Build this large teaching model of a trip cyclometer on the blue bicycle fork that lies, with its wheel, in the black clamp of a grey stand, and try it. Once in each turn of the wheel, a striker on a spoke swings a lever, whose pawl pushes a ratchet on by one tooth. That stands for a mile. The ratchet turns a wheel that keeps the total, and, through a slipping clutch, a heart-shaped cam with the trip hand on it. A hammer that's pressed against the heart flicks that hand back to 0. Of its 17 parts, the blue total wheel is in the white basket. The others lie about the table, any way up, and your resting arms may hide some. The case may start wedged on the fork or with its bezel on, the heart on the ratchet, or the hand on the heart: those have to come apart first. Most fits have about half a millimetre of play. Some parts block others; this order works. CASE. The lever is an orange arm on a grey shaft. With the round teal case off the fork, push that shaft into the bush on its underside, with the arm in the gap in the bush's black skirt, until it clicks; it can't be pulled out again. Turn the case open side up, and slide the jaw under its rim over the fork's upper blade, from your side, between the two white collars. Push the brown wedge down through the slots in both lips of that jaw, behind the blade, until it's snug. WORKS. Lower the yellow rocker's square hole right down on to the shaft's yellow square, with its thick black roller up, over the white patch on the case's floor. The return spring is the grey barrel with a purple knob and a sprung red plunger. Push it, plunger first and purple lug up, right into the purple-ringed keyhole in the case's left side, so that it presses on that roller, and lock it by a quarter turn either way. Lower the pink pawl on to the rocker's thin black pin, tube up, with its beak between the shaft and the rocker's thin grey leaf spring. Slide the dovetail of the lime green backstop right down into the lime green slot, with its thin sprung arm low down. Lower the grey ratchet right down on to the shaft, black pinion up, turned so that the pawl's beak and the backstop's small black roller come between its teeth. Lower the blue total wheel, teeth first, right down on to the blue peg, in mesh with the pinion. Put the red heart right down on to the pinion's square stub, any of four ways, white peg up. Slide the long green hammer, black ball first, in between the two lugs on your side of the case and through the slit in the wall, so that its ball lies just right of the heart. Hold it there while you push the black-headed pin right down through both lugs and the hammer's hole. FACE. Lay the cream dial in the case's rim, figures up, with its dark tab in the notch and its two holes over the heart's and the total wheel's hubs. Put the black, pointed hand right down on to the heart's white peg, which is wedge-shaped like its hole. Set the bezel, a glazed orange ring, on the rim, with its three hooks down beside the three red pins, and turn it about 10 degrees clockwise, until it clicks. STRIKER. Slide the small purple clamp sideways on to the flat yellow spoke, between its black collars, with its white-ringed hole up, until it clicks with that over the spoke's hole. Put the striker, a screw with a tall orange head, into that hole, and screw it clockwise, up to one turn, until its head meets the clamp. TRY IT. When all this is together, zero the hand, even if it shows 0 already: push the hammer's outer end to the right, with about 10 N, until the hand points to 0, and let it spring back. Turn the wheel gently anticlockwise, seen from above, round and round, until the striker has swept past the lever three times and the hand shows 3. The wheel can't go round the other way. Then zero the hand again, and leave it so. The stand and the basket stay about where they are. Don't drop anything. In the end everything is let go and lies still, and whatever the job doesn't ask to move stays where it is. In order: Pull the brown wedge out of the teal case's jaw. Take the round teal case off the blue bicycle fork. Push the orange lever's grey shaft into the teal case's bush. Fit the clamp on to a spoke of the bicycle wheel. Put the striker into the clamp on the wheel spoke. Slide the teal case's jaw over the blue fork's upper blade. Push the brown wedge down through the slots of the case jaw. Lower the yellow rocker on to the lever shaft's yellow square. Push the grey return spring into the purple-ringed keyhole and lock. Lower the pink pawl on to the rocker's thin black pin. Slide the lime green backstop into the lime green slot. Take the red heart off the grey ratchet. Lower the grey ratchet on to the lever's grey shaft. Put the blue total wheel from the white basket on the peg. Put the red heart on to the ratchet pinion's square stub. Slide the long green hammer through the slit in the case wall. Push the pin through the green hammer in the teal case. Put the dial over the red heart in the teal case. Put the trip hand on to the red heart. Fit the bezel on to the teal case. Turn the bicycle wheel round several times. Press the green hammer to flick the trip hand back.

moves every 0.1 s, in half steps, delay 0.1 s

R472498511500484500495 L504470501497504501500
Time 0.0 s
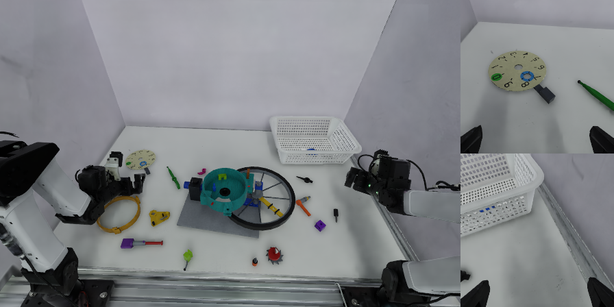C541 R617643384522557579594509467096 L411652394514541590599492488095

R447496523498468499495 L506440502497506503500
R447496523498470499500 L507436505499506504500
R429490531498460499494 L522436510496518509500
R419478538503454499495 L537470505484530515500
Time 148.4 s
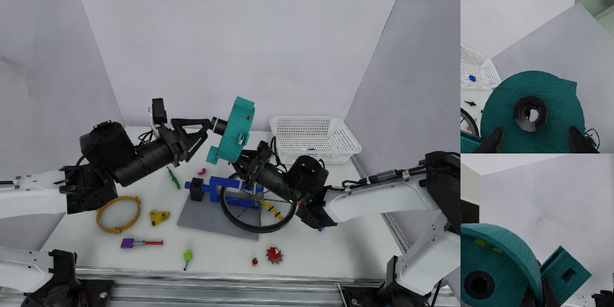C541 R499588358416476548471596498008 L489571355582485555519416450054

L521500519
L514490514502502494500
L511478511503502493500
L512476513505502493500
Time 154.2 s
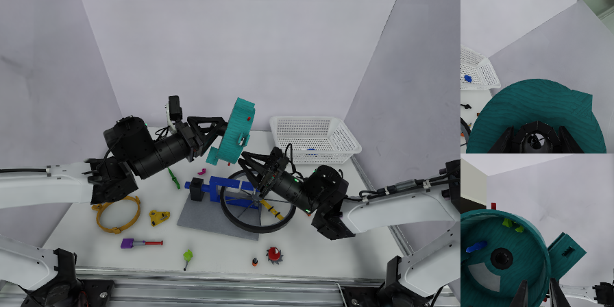C541 R509589353417473548468595499021 L496572360583485554517415450035

R497510501
R497508501
R498506499
R498504499
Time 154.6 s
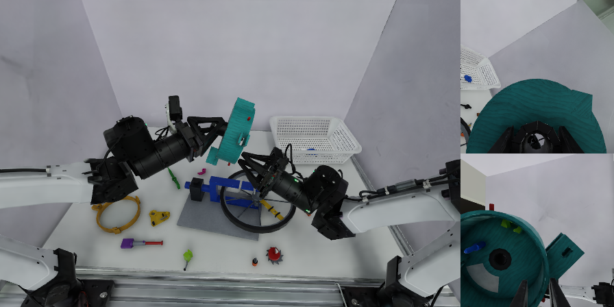C541 R508589353416474548469595498021 L496572360583485554517415450035

R498504499
hold
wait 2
R522510493504502495500 L503512527504494512490
R544520487505504491500 L508528552508488524490
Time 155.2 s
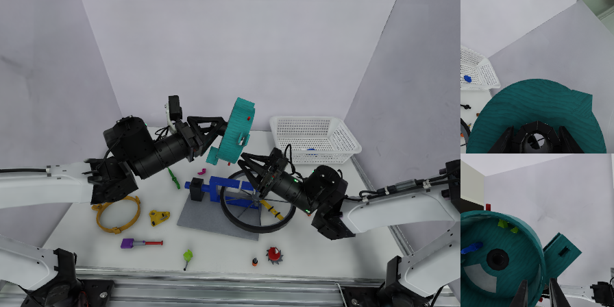C541 R508590353416475548470595498021 L496572360583484554517415450035

R548518486508506490500 L508530559509488527490
R537506503516508485500 L513548573508486535490
R520502520522512476500 L514566576505488543490
R511512528521512472500 L514566570503490542490
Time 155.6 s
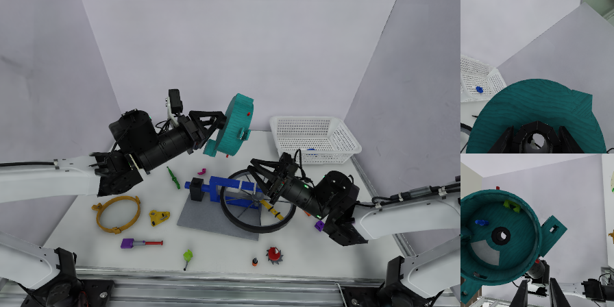C541 R515593352416478550475597501021 L495573368579487559527420446035

R510518530523512468500 L513570573505492544490
R510512531525510467500 L509572574504492546490
R510506531525508469500 L508566569503494542490
R511500532525508467500 L502572574503494544490
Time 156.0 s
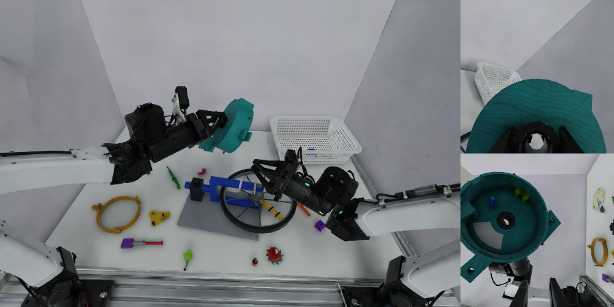C541 R517599356416488554491599509021 L495579379576498565544429446035

R510494531527506468500 L498576572500496545490
R510490531528506470500 L497574571500496545490
R511492532527506468500 L491578574498496544490
R512496530527504468500 L488582572498498544490
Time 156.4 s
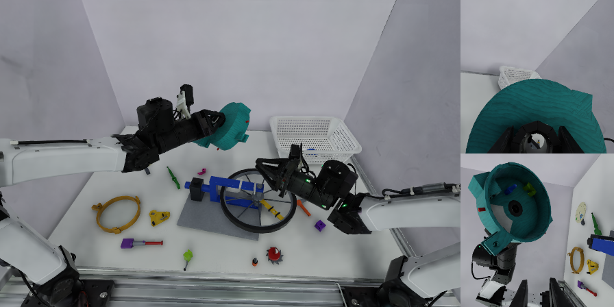C541 R520602361417497556507598517021 L493586390572509569559440446035

R514492531527504468500 L486584572498498544490
R518490530527504468500 L481586572496500545490
R518490530525502467500 L478586571496500545490
R519490529525502467500 L475586567495502543490
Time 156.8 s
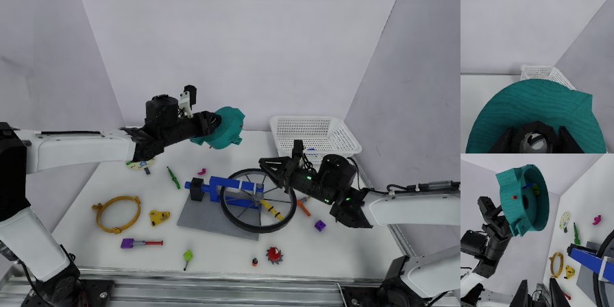C541 R523606365419506558524594524021 L490595402567520572571452448035

R511484521523500474500 L482570547494502534490
R512488519523498474500 L479572545492504533490
R516488521521498472500 L476574547491504535490
R522488526524498471500 L470578557492504538490
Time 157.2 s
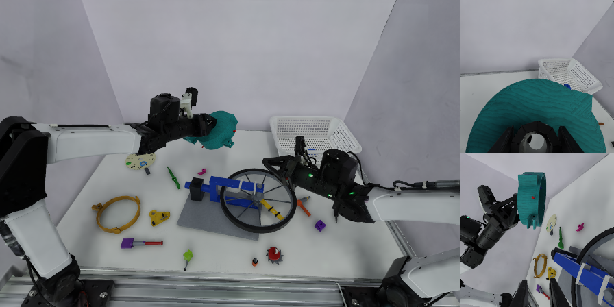C541 R526609368421514559537588529021 L485602410562529573578464449035

R518480522522498476500 L472572547491502531490
R517482517522496476500 L467580543488504532490
R519484518521496474500 L466582540486506531490
R526486521522496470500 L461584547487506534490
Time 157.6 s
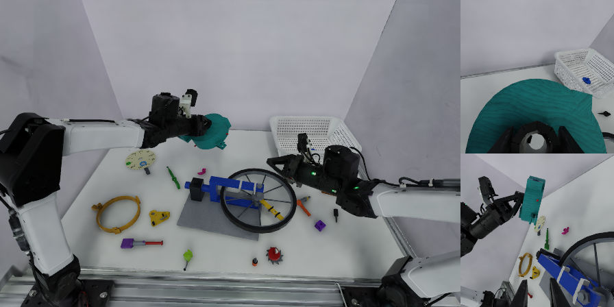C541 R530612371423521560548581534021 L480609418556537574583474450035

R521480519520496475500 L467572537488506527490
R522482515521494474500 L462580533485506529490
R523486513519492471500 L461582530485508529490
R530486516520492469500 L455584539484508530490
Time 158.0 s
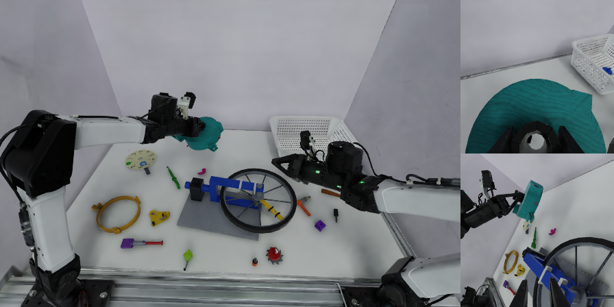C541 R535614373425528560558572539021 L474616425551545573585484450035

R522482515518494475500 L463576531486506525490
R524484511518492475500 L456582526484506526490
R527486508519488471500 L455584522482508525490
R537486510519488467500 L451588528481510527490
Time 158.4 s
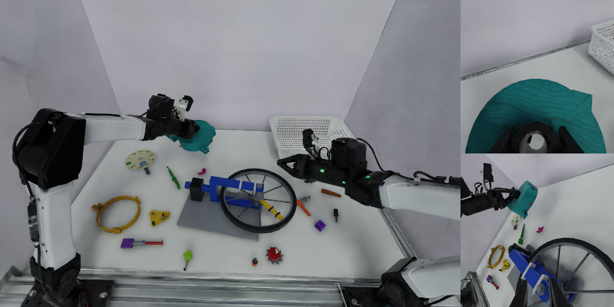C541 R540616374428535560566562543021 L467624432546552572586493450035

R526480510518490475500 L460574521481508521490
R528482504517486472500 L463588514482508519490
R534488500516484468500 L471600504481508516490
R542488501516484468500 L478600502482510514490
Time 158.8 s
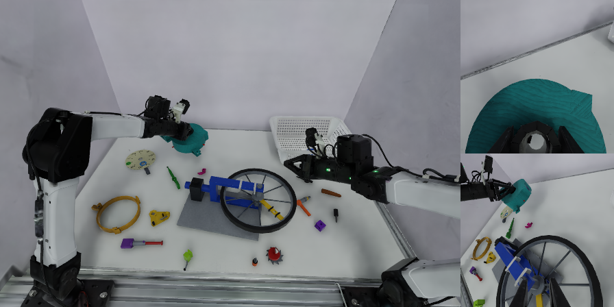C541 R546618375431542559572550548021 L460631437542558570586500449035

R553486494519480462500 L485602501483508511490
R561490487518474458500 L490596498487506506490
R569492475518468453500 L498568495490506503490
R575492464516462451500 L503548493494506500490
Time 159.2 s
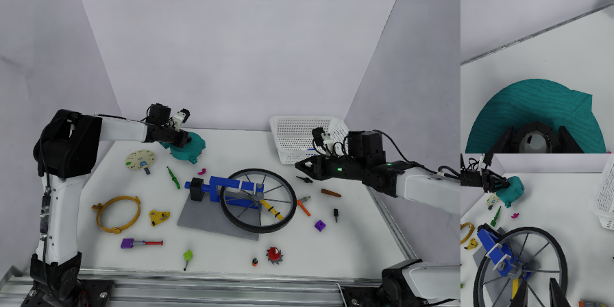C541 R556619375436550558577535554021 L457642438540563567585502447035

R570492450516458453500 L502542488491506501490
R560492443514456458500 L501542485489504500490
R545492444511458466500 L498546482487504501490
R531488446508462473500 L498548482485504501490
